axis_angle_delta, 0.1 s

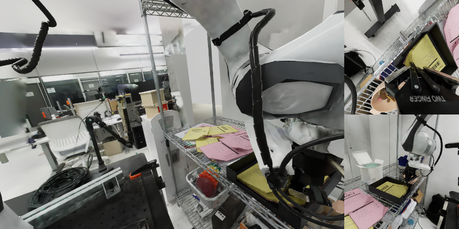R 621 -132 52, 13 23 -96, 63 73 26, 2. Camera 308 -266 342, 32 92 -23, 92 -36 -16

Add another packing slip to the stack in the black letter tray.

position: 0.2 -0.1 -0.1; rotation: 0.04 -1.00 0.00 0.3; gripper: 0.0
